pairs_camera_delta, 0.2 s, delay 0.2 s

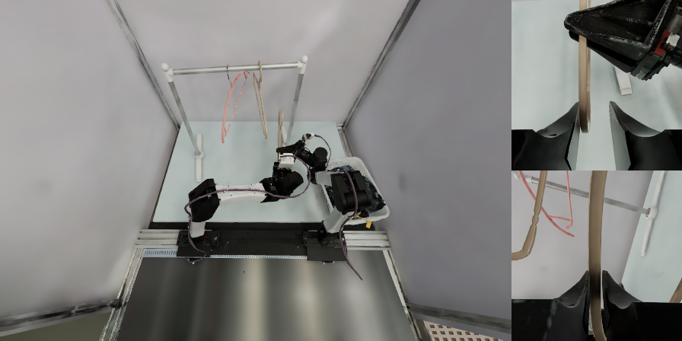R 115 -101 891, -83 -52 21, 4 31 95, 11. L 120 -13 884, 8 -69 72, 100 6 -5, 30. Camera 950, -1 -51 -86

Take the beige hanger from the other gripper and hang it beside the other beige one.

R: position x=-1 y=+6 z=-2 rotation rx=-0.4 ry=-0.5 rz=-1.8 grip=-11 | L: position x=-5 y=-5 z=+2 rotation rx=+0.8 ry=-1.0 rz=-1.2 grip=+2
